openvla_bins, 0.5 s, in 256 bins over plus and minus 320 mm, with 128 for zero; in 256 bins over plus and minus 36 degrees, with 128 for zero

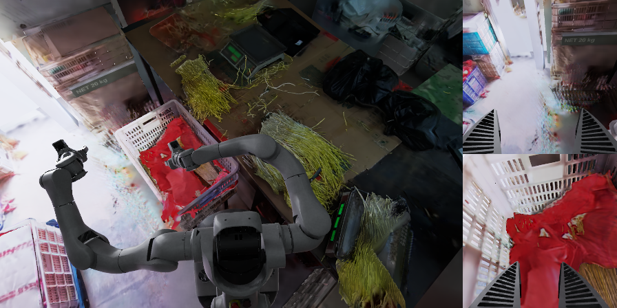R -321 33 1307, -44 3 90, 82 -40 41, 59. L -751 2 1142, -53 -14 83, 75 -53 39, 119. Camera 1179, -1 -46 -89

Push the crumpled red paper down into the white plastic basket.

124 161 174 141 122 131 128 128 128 128 128 128 128 252
